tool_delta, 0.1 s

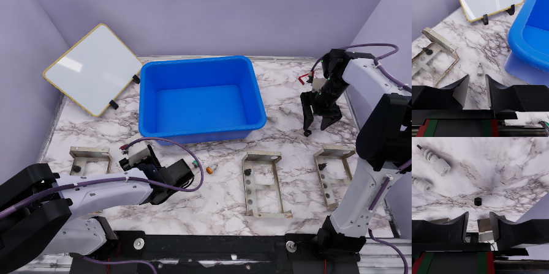R 377 657 395, 0 100 -1, 100 0 1, 56. L -209 664 265, -56 32 76, 81 4 58, 43. Camera 715, 1 89 47, 100 -1 0

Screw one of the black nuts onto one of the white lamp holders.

R499496518501500501500 L493509512500501498501
